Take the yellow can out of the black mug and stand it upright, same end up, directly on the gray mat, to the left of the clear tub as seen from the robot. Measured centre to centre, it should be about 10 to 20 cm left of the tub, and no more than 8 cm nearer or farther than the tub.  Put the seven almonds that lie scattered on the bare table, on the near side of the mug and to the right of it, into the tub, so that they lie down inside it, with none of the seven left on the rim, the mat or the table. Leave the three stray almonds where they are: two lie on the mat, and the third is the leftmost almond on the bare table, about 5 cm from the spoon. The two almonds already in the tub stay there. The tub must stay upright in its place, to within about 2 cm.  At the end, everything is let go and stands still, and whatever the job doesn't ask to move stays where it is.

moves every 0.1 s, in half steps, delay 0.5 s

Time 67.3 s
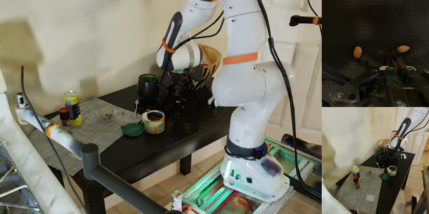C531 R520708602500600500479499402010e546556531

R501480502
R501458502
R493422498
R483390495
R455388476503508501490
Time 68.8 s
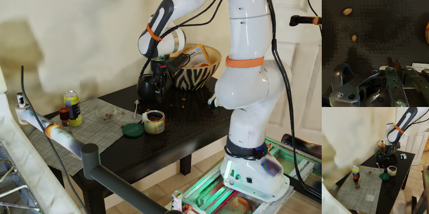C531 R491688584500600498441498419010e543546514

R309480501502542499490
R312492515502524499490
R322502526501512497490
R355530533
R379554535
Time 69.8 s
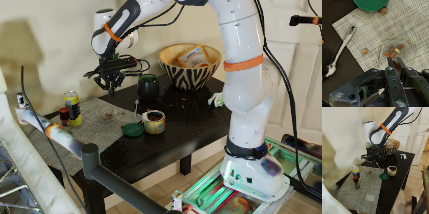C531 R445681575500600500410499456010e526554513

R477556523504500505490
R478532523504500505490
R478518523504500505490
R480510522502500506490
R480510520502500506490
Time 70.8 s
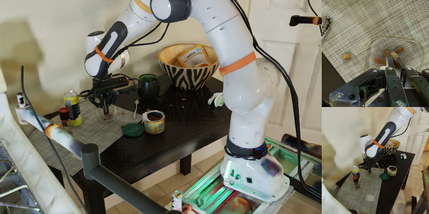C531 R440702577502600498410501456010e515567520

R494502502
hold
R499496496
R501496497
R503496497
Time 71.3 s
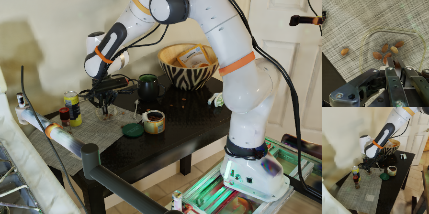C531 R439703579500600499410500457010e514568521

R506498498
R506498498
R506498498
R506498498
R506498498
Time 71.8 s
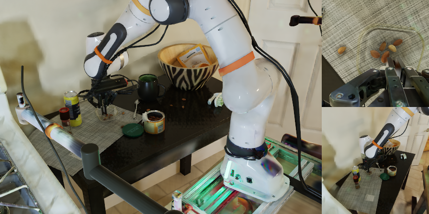C531 R438704579500600499410499456010e514568522

R506498498
R504498499
R503498497
R503498497
R503498497
R503496497
R502496499
R502496499
R502496499
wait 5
R500500500502500499514
R500500500502500499511
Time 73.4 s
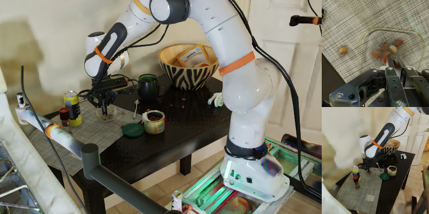C531 R438703579500600499410499456010e515568521

R500500500502500499511
hold
hold
hold
hold
hold
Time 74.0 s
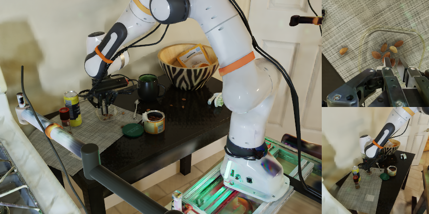C531 R439703579500600499410499456021e515568521

hold
hold
hold
R501482502
R501464502
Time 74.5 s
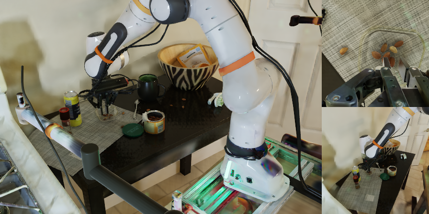C531 R439703579500600500411500455021e515568521

R521438505
R544420505
R594430513497504499500
R636448517495506498500
R671472521495514498500
R687488524496522499500
R687494524496530501506
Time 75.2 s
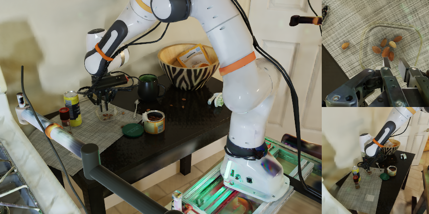C531 R439697581499600501410500456021e518564520

R682494521495536504506
R676494521496540506500
R672492523496542508500
R670492523498538507500
R668492524498534507500
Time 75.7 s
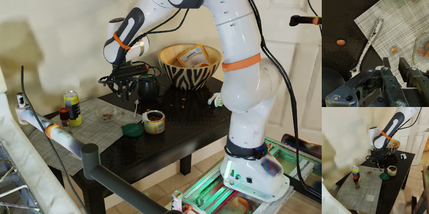C531 R468691587502600502406503467022e529554517

R653498523498524507500
R640506524498518507500
R602532518500508506500
R571556515500504506500
R533568509
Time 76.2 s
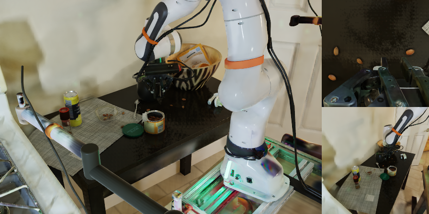C531 R503691594503600501400503492027e541548517

R510576511
R496568512
R488560515
R486548516
R488538519
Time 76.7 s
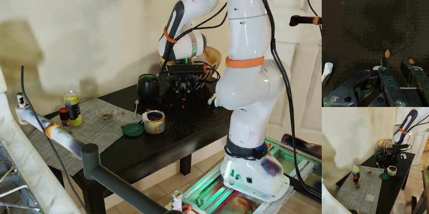C531 R525696596501600501400501500027e546547518

R487528522
R487524522
R487522522
R486520520
R488518519
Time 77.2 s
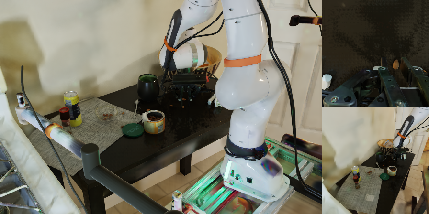C531 R526704595502600501400502500027e544550523

R488516519
R488516519
R490514519
R494512513
R496508508
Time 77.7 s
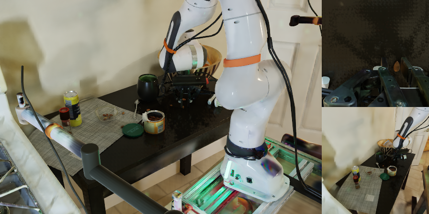C531 R526706595502600501400502500027e543552525

hold
hold
R501498496
R501496496
R501496496
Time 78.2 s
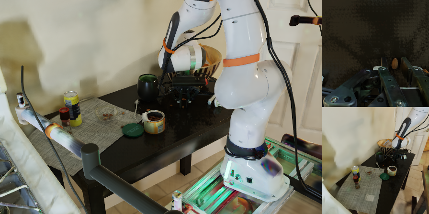C531 R525708598500600500400500500027e543553527

R501496496
R501496496
R501496496
R501496496
R501496496
R501496496
R501496496
R501496496
R501498496
R501498496
R501496496
R499496498
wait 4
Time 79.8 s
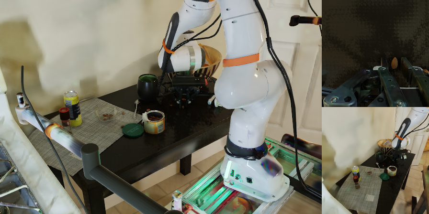C531 R525708597500600500400500500027e543554527

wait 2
R502506499
R502510499
R503510501500500500473
R501510502500500500473
R501508504500500500476
R499508504500500500485
R499508504500500500492
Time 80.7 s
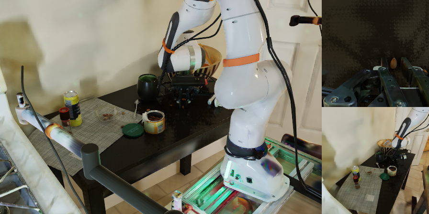C531 R524708597500600500400500499027e543553527

R499508504500500500492
R499508504500500500492
R499508504
R499508504
R499508504
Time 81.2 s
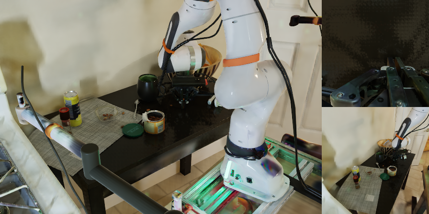C531 R524708597499600500400499500007e543553526

R499508504
R499508504
R499508504
R499508504
R499508504
R499508504
R499508504
R499508504
R499508504
R499486504
R499466504
R492428501
R484390497
R454380485499498498492
R428384471499496498492
R385414452499490498492
R356444444499486496492
R336464440501480496492
R324476443501476496492
R323480447501474496492
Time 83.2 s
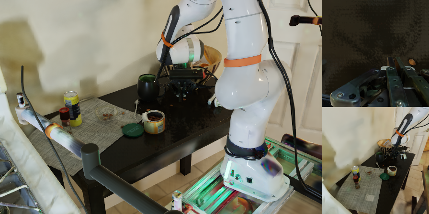C531 R518696598498600500400498499007e543550521

R324484455500474494492
R328486460500478494492
R328488466502480493492
R345496471502486493492
R360502478504490492492
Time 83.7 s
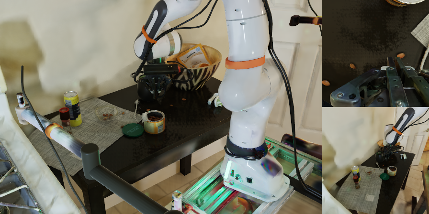C531 R482689585497600500401497483007e537548514

R396530489504496492492
R425554499504498492492
R462570507504500492492
R486576516504502492492
R496558518504502494492
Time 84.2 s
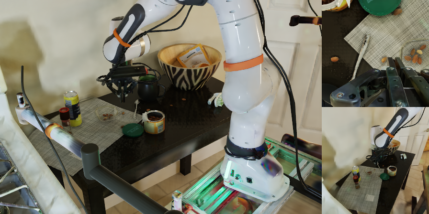C531 R453688576496600499404496472007e527554514

R496538518505502496492
R496514518506502498492
R495496517506502500492
R497488516506500500492
R498484513
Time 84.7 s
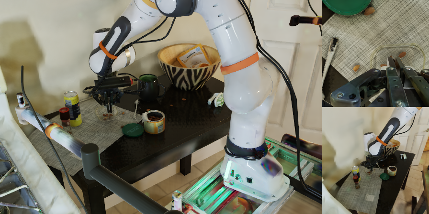C531 R445701574499600497404498472007e518562517

R500484513
R500486513
R502486510
R505488507
R506490504
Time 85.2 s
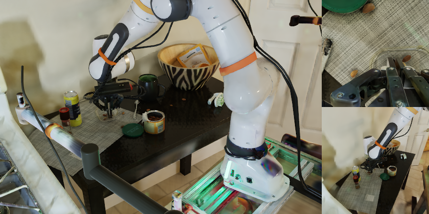C531 R444705574499600498404499472007e515565518

R505492502
R506494500
R506496498
R505498496
R506500494
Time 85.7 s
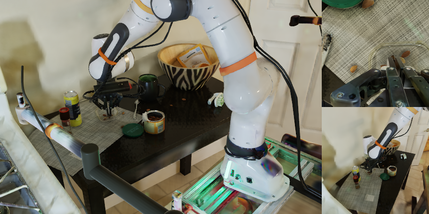C531 R444704576500600500404500471007e515565518

R506500494
R505500496
R503500497
hold
hold
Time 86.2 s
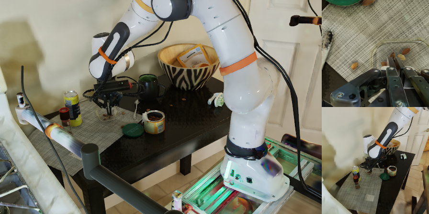C531 R444703577499600500404500472007e516564518

hold
hold
hold
R498500501500500500514
R498500501500500500511
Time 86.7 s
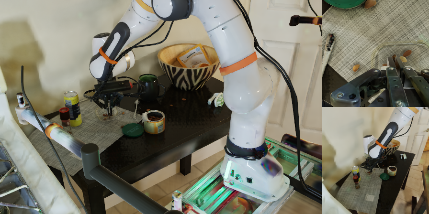C531 R445703576500600500404500472007e516564518

R498500501500500500511
hold
hold
hold
hold
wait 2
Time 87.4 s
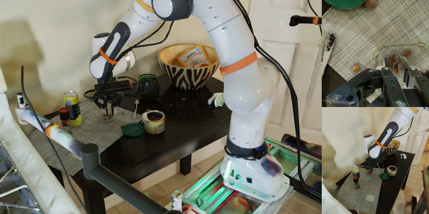C531 R445703576500600500404500472019e516564518

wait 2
R500482500
R503464501
R524438506
R546420511
R593432522
R634450528
R669474537500494500506
R685490541503490503506
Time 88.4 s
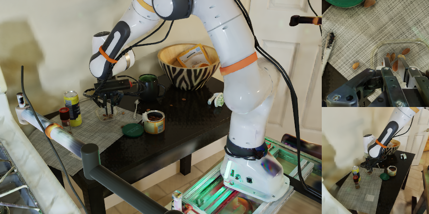C531 R444700577499600501404499472019e518562517

R686496543513480508507
R683498542521472511500
R679496537528466513500
R678492533531462514500
R662498531526468512500
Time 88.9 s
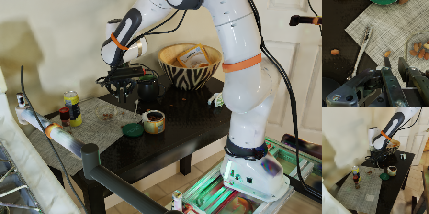C531 R465691585500600501404501472023e528554515

R645504530520474510500
R601528527513482508500
R563552528508488505500
R525564523506492504500
R501572521503496503500
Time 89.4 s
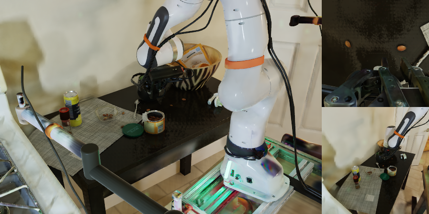C531 R502692596492598517411500455026e542548517

R490566519
R487556522
R487544524
R490534525
R493526522
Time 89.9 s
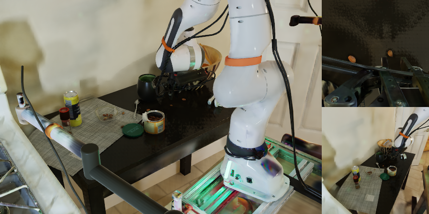C531 R514699599489597520413501450026e547549522

R492522520
R493518517
R493518517
R495514517
R495514515
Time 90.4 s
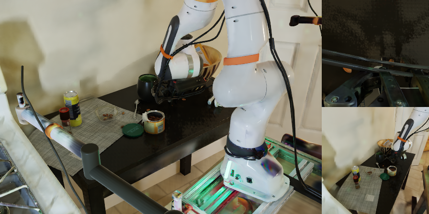C531 R512705600489597520413501450026e545553527

R497512514
R495512515
R496510512
R497508510
R498504505
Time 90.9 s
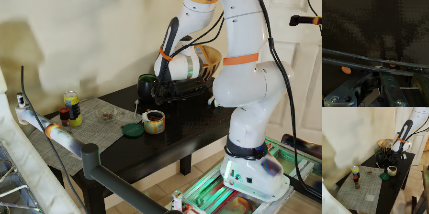C531 R512706600489597520413501450026e544554528

hold
hold
hold
hold
hold
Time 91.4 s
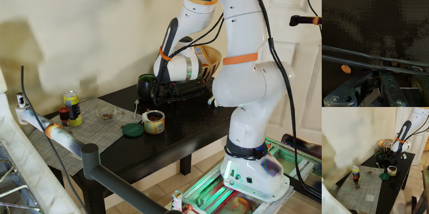C531 R512708602488597521414500450026e544555530

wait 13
R501498497500500500474
R501498497500500500474
R501498497500500500477
R501500497500500500486
R501500497500500500493
R501500497500500500493
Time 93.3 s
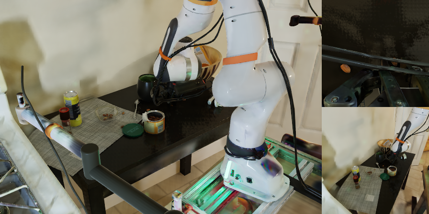C531 R511708602488597521414500450023e544556531

R502500499500500500493
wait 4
R503480497
R504462492
R500428483
R499400473
R470400460496500499493
R444410450495502498493
R397438439490504495493
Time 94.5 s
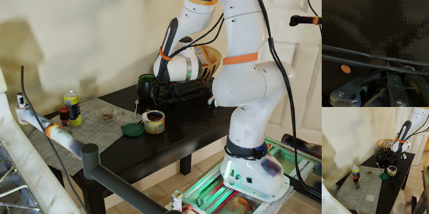C531 R512707602488597521414500450007e545554528

R365464434487506492493
R345482435481508490493
R335492445480508486493
R333494456479508484493
R332500465481510482493
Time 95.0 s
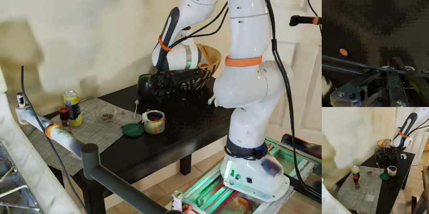C531 R502691595487597519414499449007e545547516

R334508471482510481493
R333514473485508482493
R348526479490506484493
R363536486493506488493
R399564496497504491493
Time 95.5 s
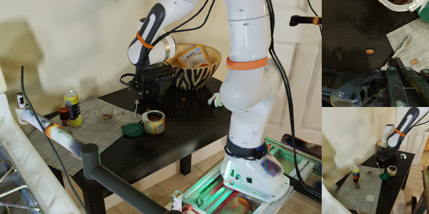C531 R474686580492599507412496452007e537547510

R425586504499504492493
R458596513499504492493
R475596518502504493493
R482578521503504497493
R483560519
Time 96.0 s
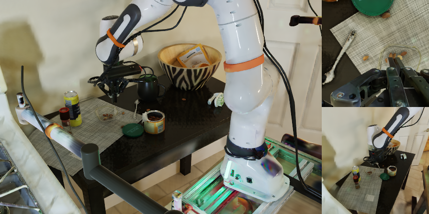C531 R447686572496600500411497454007e525553511

R485540518
R485524516
R486516516
R486514514
R488514513
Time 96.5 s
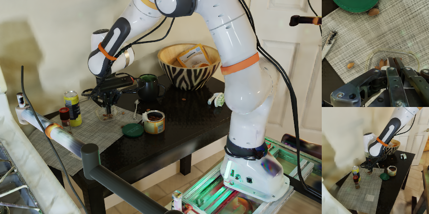C531 R444700571499600498411499454007e518561515

R490514512
R493512509
R496508508
R499504504
hold
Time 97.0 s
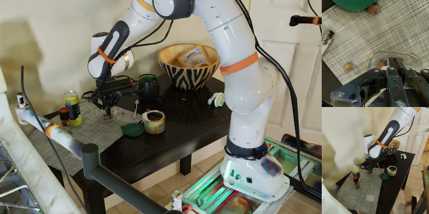C531 R443702572499600499410499455007e516563516

R503496501
R504496499
R504496499
R504496499
R504496499
